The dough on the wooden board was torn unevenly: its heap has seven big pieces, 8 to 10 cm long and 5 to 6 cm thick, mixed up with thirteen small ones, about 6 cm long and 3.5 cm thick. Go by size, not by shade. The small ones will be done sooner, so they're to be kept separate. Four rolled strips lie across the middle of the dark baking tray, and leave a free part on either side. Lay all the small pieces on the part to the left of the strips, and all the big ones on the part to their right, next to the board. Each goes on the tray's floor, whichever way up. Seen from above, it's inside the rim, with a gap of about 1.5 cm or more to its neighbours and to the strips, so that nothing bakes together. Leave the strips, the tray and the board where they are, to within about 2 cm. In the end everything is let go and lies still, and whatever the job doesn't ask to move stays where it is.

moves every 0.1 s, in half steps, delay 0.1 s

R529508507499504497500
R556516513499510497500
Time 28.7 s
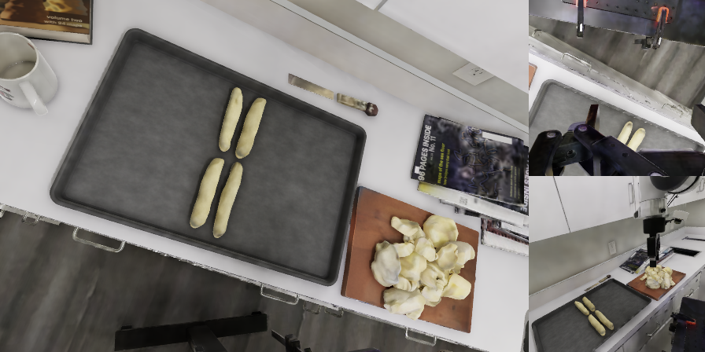C568 R560597219484598492404483480088e561516105

R564516516501510496500
R579520522501512496500
R587520524502512494500
R597522528500512493500
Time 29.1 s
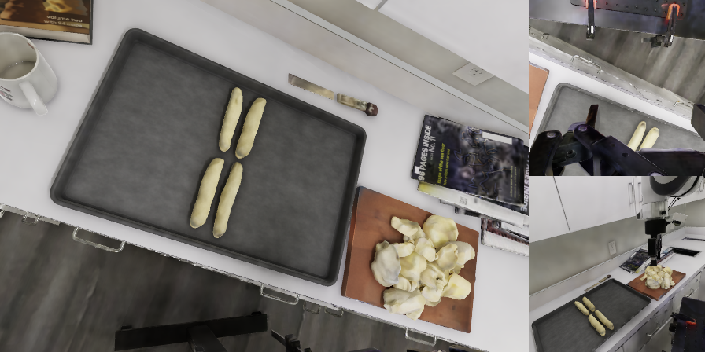C568 R569601221485599493402485486088e561514108

R604520531500512493500
R606520532499512494500
R608520533499512494500
R608520533500512493500
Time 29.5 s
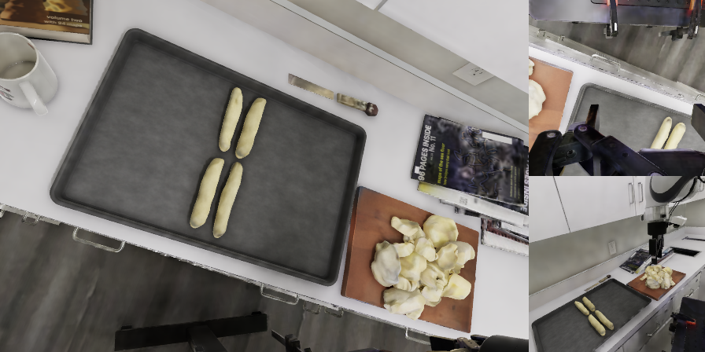C568 R582604224487599495401487494088e560511114

R610520533500512493500
R609520532500512493500
R610520530500512493500
R612520531498514492500
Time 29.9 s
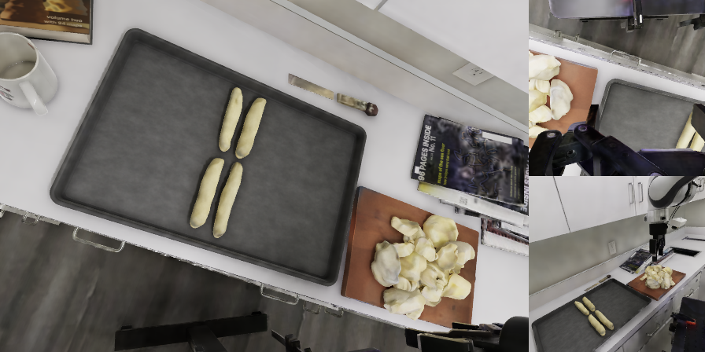C568 R598609228490599497401490503088e561508123

R612520531498512492500
R612522531498512492500
R613522532498512492500
R612522531498512492500
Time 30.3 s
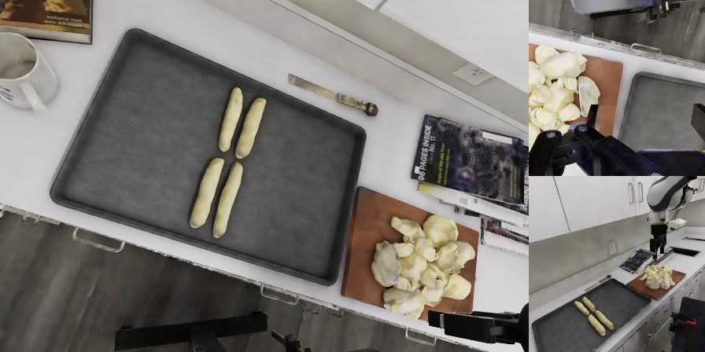C568 R610612231492600497401492510088e563506132

R612522531500512493500
R612522531500512493500
R610522533501514496500
R609522534501514496500
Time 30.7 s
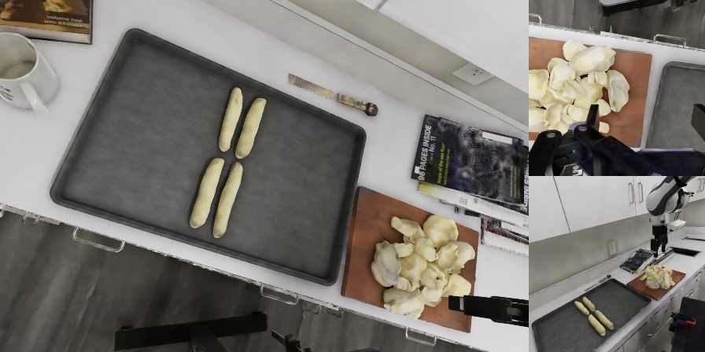C568 R626616234496600498402496519088e565505144

R607522535501512496500
R599520532501512496500
R582516528501508496500
R570512525502506497500
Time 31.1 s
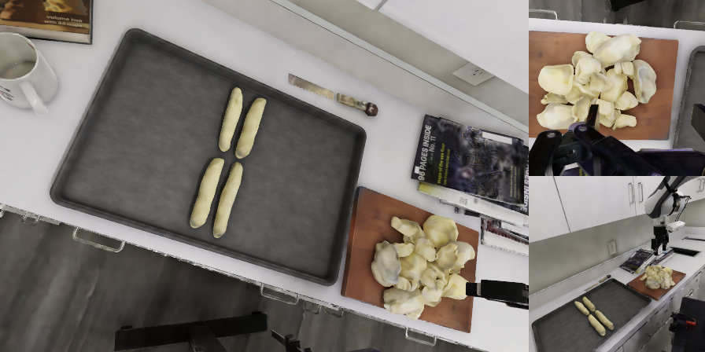C568 R638620237498600498403498525088e567505154

R559510523502506497500
R553506521
R548504518501504498500
R542502516
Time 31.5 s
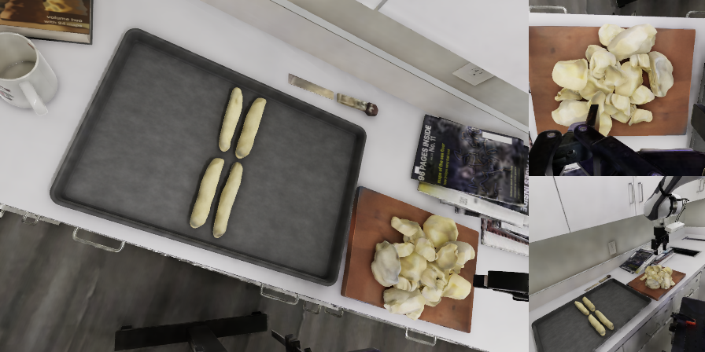C568 R643621239499600498404499528088e569506160

R539502514503502499500
R536500514
R534500513504502498500
R534500513
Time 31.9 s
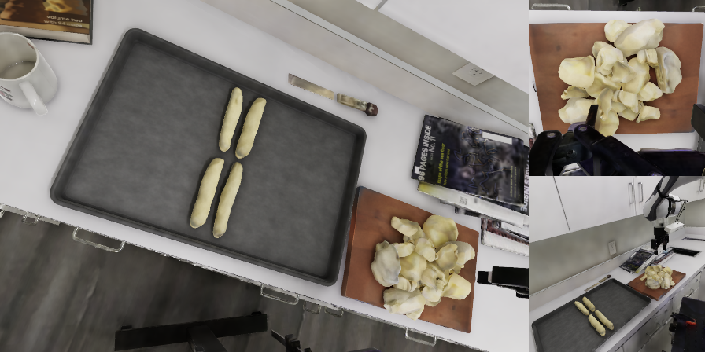C568 R647622240499600498404500530088e569507164

R528498512
R522498510
R519496508
R516496508
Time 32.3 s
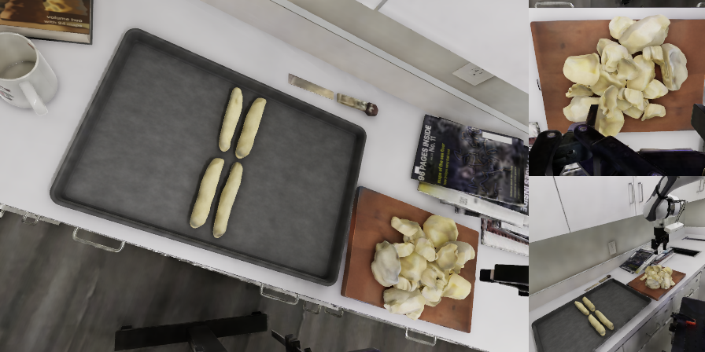C568 R648623241500600498405501530088e570507165

R514494507
R514494507
R513496506
R509498504
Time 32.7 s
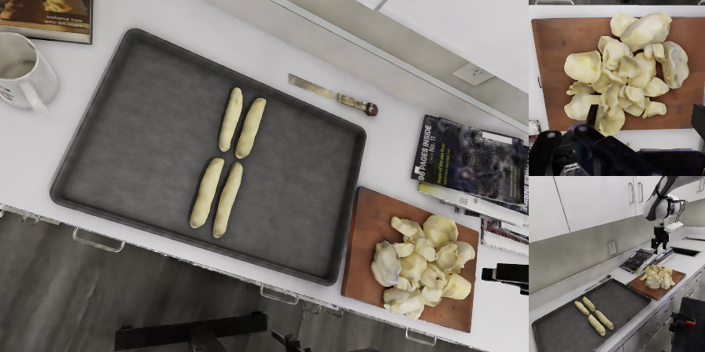C568 R650622241500600499405500530088e570508166

R503500502
hold
hold
hold
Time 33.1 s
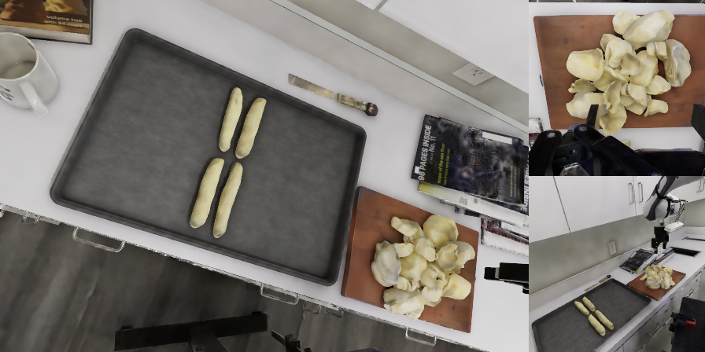C568 R650622241500600499404500530088e570508166

hold
R500502500504512498478
R502504501509522494478
R503510499513536492480
R498516496517546489491
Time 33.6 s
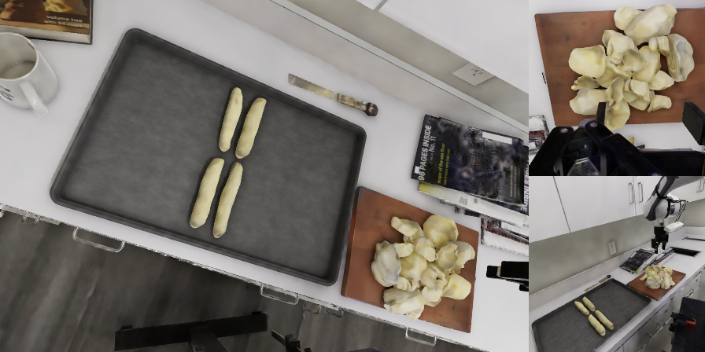C568 R653622243503600503407502536065e570508166

R493518493520550492500
R487516491523552491500
R485514490524552492500
R484514492526550493500
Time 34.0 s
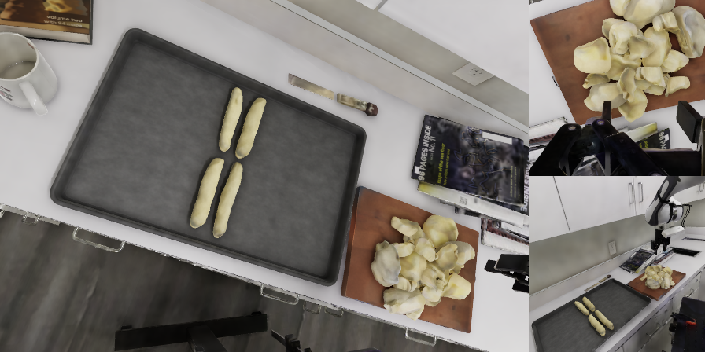C568 R655626244511599511418503558065e570508165

R486518493525550495500
R487522494527550496500
R489528498528550497500
R490534501529548500500
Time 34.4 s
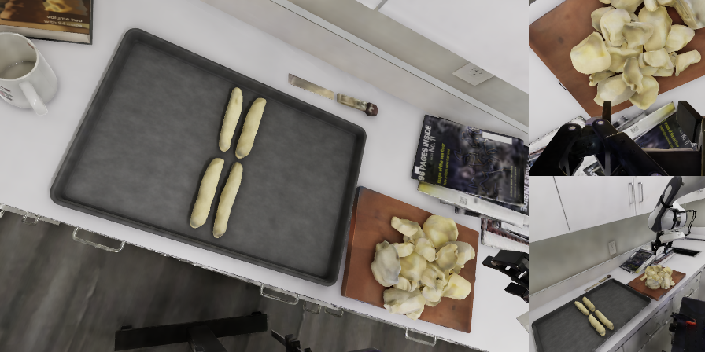C568 R657629244519596520434497575065e570507164

R495546504529548500500
R501556510529548500500
R504574519526542501500
R511588524519534501500
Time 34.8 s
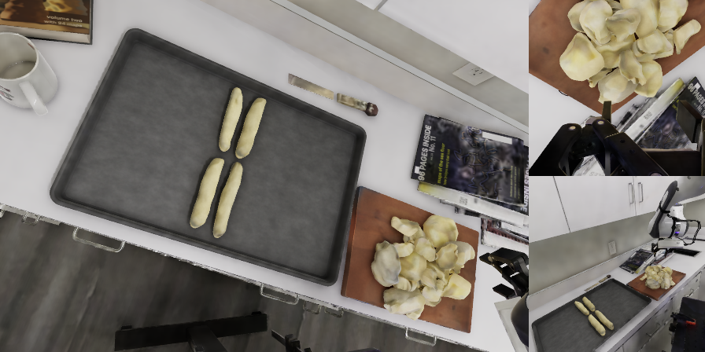C568 R658634246525592530454483587065e571509169

R512576518512522501500
R522578522506514499500
R529574529503508499500
R530572534
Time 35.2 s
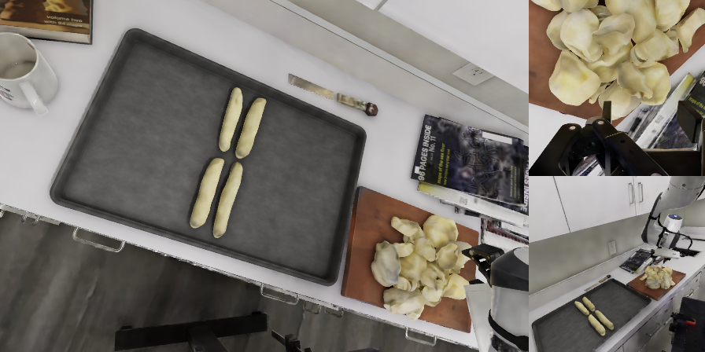C568 R659647248528590532464479591065e575514180

R532570535
R527560532
R523552530
R518536527
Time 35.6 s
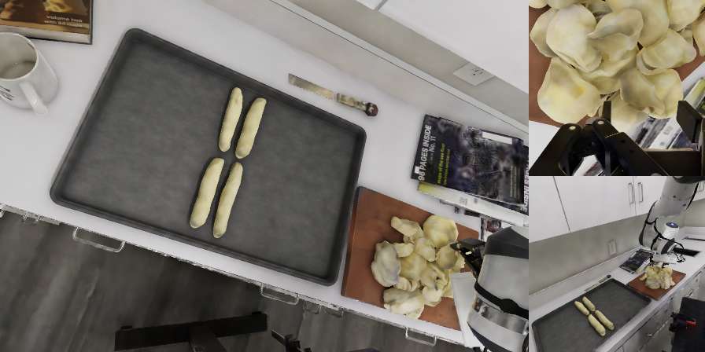C568 R663657251528591531465479591065e582520187

R513524523
R509510518
R504502515
R502496511
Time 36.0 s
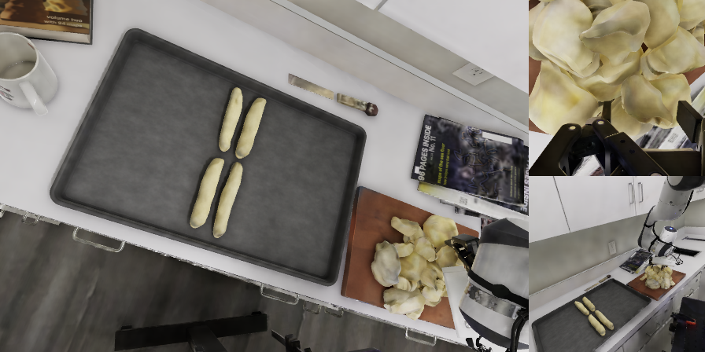C568 R664661253528591531465479591065e585524190

R499494509
R499494509
R498494506
R498494506503498499460
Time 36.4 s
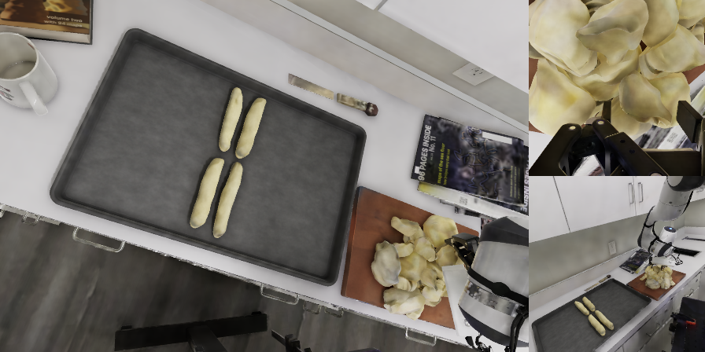C568 R664660253528591532465479591065e586524190

R498496503503498499460
R500496500501500498460
R500496500500500500460
R498498499500500500460
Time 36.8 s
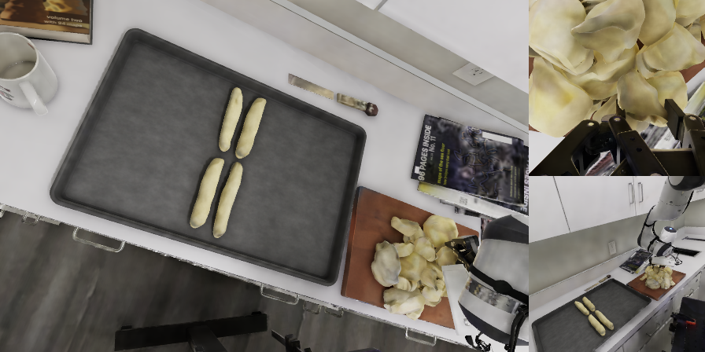C568 R665660254528590533464478591039e587524190

R498498499500500500461
R498498499500500500461
R498498499500500500461
hold
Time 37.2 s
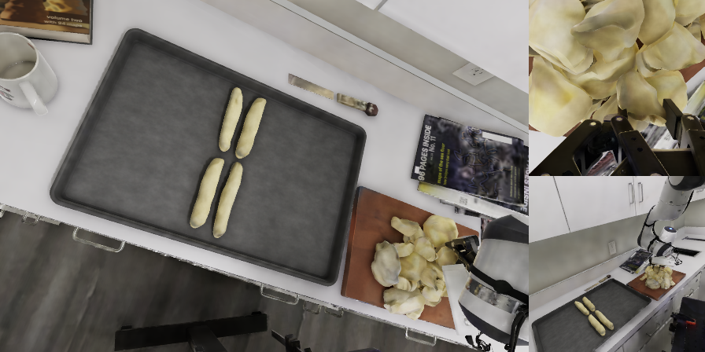C568 R665660254528590533464478591039e586523189

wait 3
R496488495
R491478492
R485456483
R475438476
R462422467
R449412464501500506490
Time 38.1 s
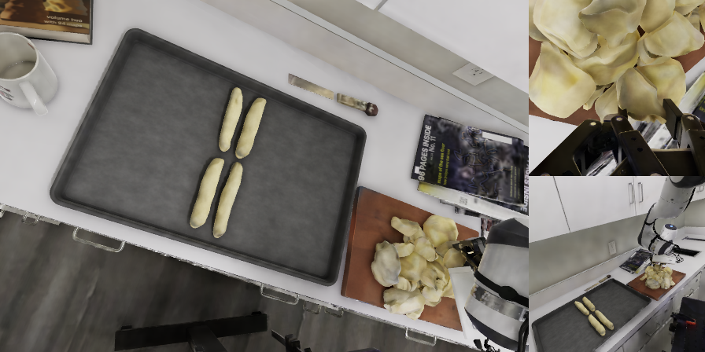C568 R666653252531589532463480591039e582520187

R452434468502500508490
R456460476501502510490
R466486482501502510490
R474500488499502509490
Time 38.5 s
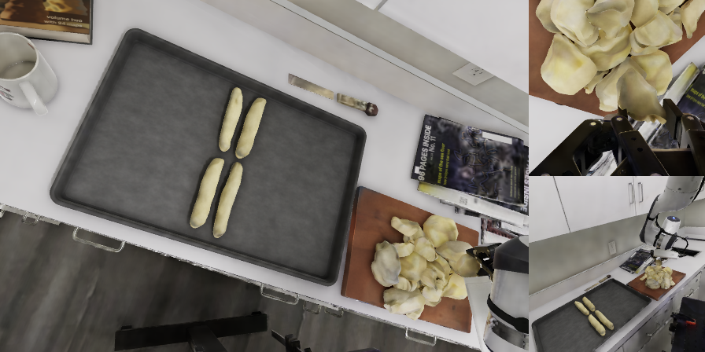C568 R662644249531589533463479591039e576515181

R479506491500502507490
R483506493500502507490
R488502497
R491498499
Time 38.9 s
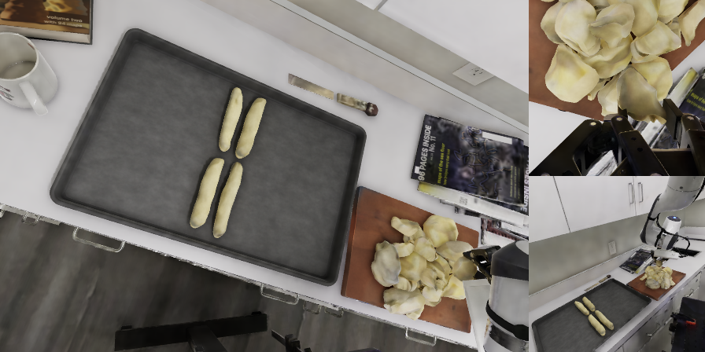C568 R660645248529590532464479591039e575514180

R496496499
hold
hold
hold
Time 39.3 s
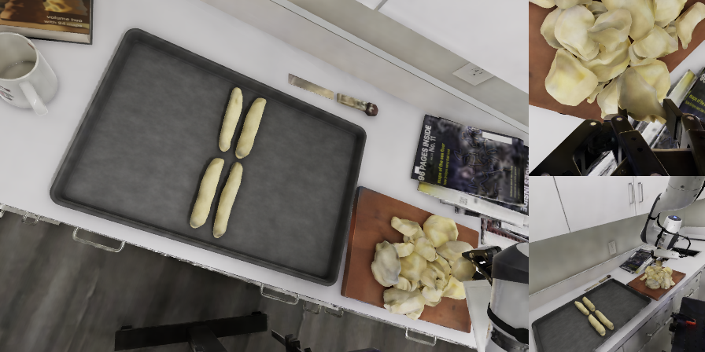C568 R659645248528590533465478591039e575513179

hold
hold
R477504516501498503490
R450506532
R442506536502498504490
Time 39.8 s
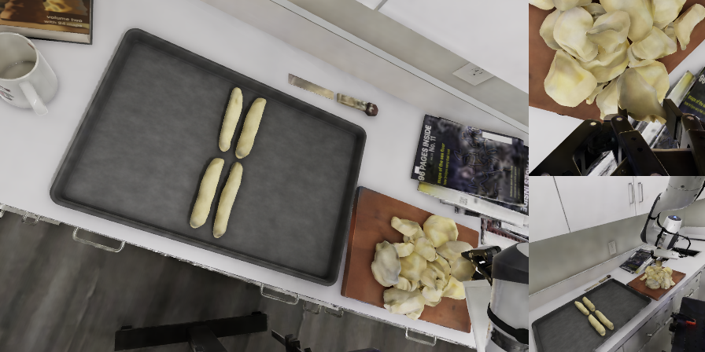C568 R657645250527590533464477591039e574513180

R428506543502498504490
R425506544502498504490
R421506546504498505490
R441502535
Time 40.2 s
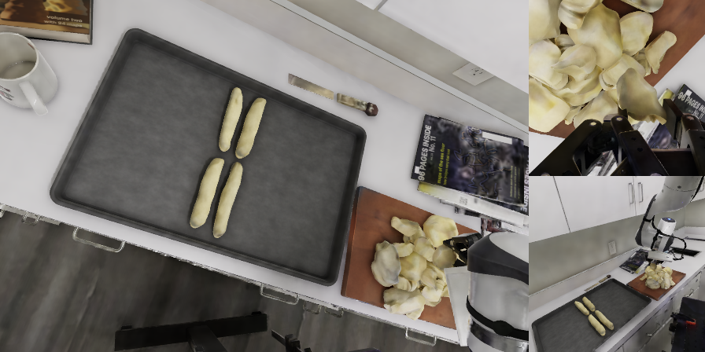C568 R646647257523591534463475590039e571513181

R443502534503500502490
R440502537503500502490
R428504543503500502490
R442502536
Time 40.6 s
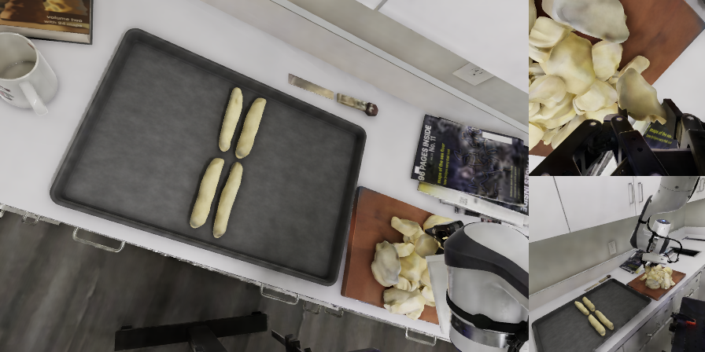C568 R636647262519591536463473589039e569513181

R440504537503500502490
R438504538
R432504544503500502490
R448504535
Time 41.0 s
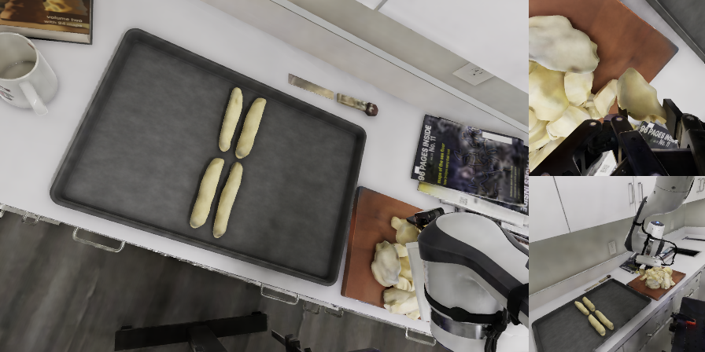C568 R625648268515592537463471588039e566513182

R444506537503500499490
R443508539504500501490
R433510547503500502490
R448510538
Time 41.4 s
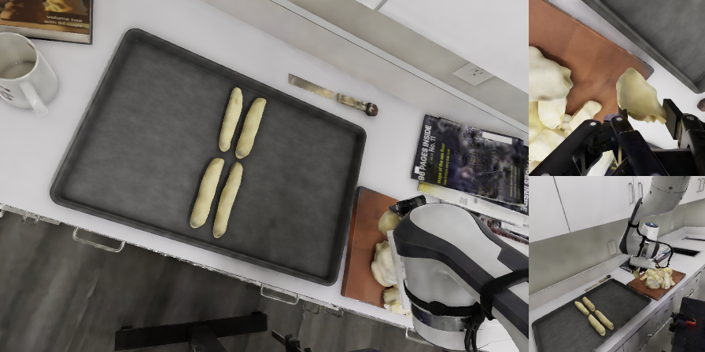C568 R614648274512592538462469587039e563513183

R448512542503502499490
R445514547504502501490
R435516555504502501490
R452516547
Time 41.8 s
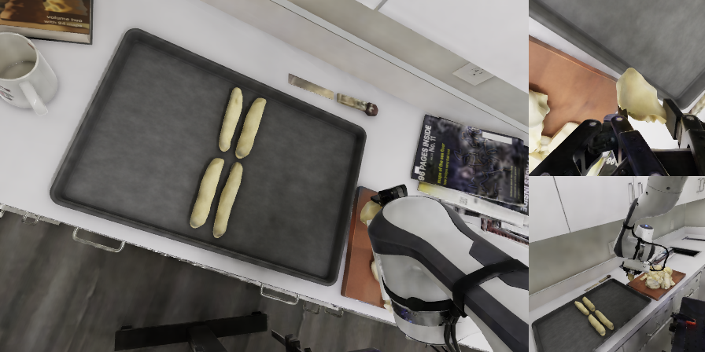C568 R604649278509592539462467586039e561513184

R450518553504504501490
R447518558503504502490
R438518564505502503490
R452518557
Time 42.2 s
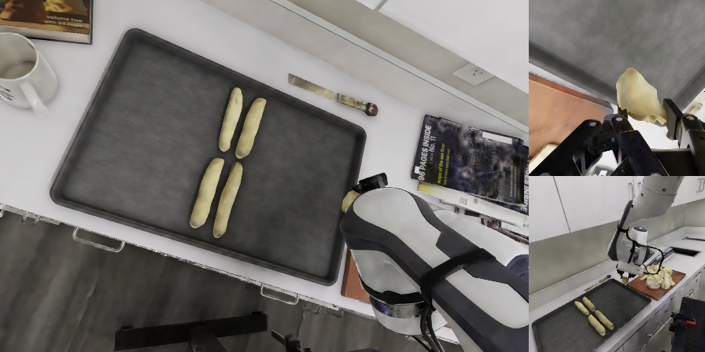C568 R594649284506591540462465585039e558514186

R448520557
R446520560503504502490
R434522567505502503490
R451520556
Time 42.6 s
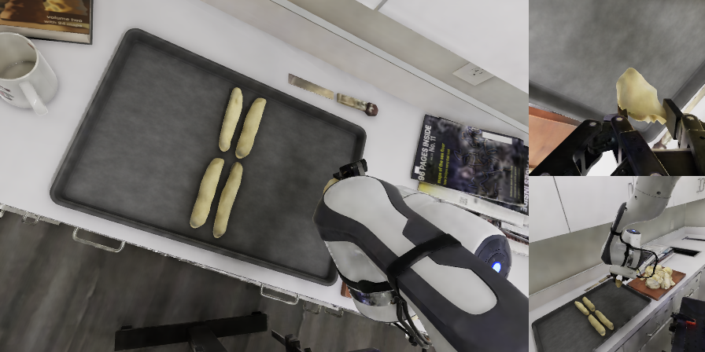C568 R584650290503591541462463585039e556515189

R450520558504502501490
R446522560505504503490
R434522567505504503490
R447520558505504503490
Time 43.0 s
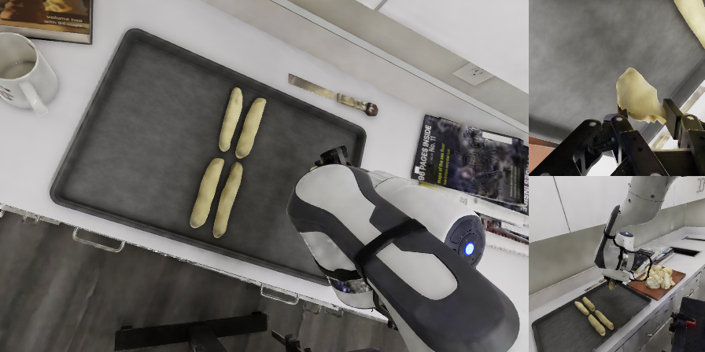C568 R574651296500591542461461584039e553517192

R444522559505502503490
R440522561505502503490
R431524567507502504490
R442522558505504503490
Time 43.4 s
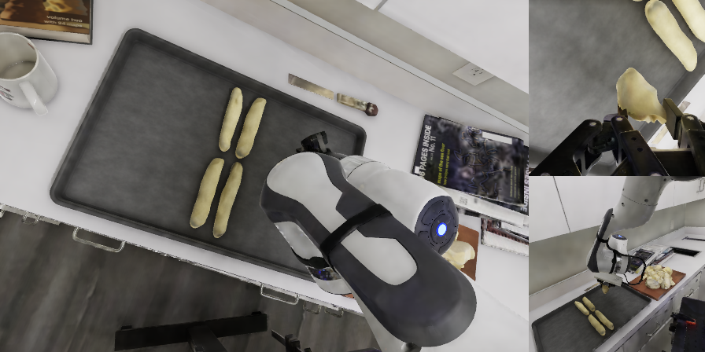C568 R565652302497590543461459583039e550519195

R440524558505504503490
R437524562504504505490
R429524568506502506490
R445524557505502503490
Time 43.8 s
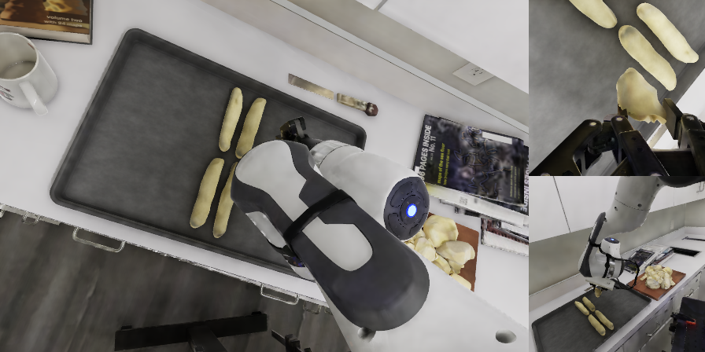C568 R554652308494589545462457582039e547522198

R441526559504502505490
R437528562504502505490
R426526568506502506490
R440526558504502505490
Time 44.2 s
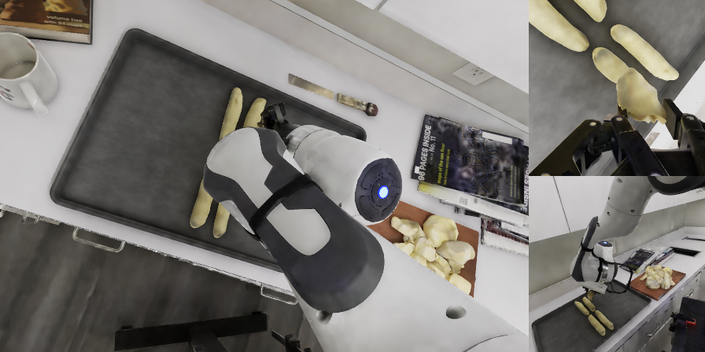C568 R545653314492588546462454580039e543525201

R435528558503502507490
R433528561503502507490
R425528566503500507490
R441528557503500507490
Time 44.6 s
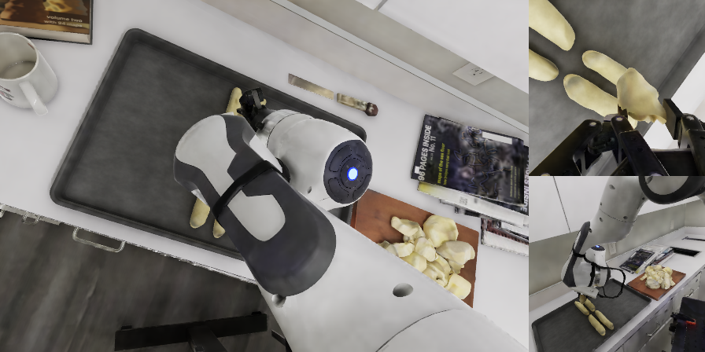C568 R534654320489587548463452580039e539529204

R438530557504500505490
R434530559503500507490
R422530566503500507490
R436528556503500507490
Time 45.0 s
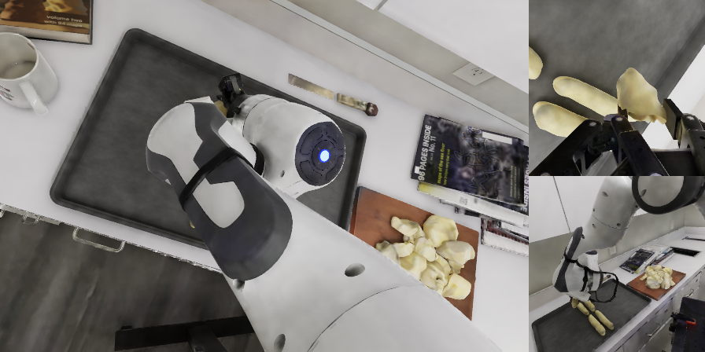C568 R523655326485586549464449578039e535533207

R435530558503500507490
R433532561503500507490
R424532567503500507490
R440530558
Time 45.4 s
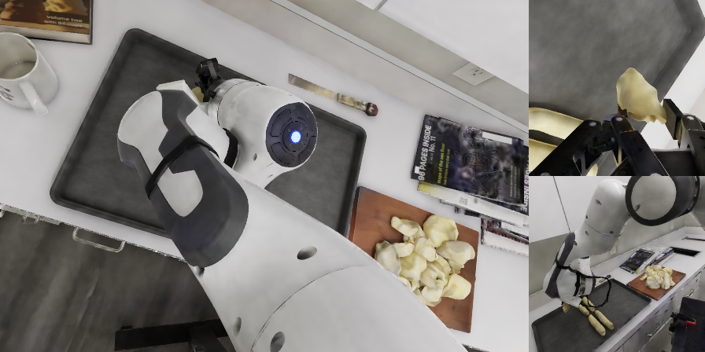C568 R514656332482585550464447577039e532537209

R437534559502502504490
R433536561503502507490
R424536567503500507490
R441534557503500507490
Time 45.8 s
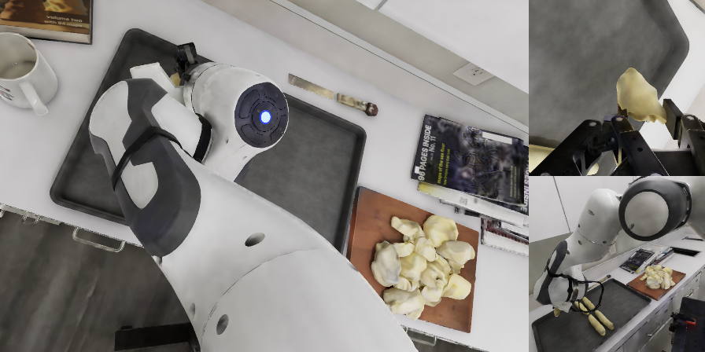C568 R504657338480584551465446576039e528543211

R443544561
R442552565502500504490
R444554566502500504490
R450562565
